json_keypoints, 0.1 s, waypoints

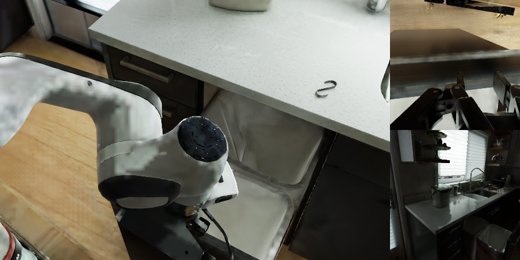R 256 -253 20, -2 21 -98, -13 97 21, 36. Camera -10 -518 783, 50 38 -78, 60 -80 0
{"arm": {"points": [257.7, -278.2, 137.7, 259.5, -280.2, 14.5, 252.1, -226.2, 26.1]}}

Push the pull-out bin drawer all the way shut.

{"arm": {"points": [214.8, -276.2, 105.4, 218.7, -277.7, -17.5, 210.3, -225.3, -6.5]}}
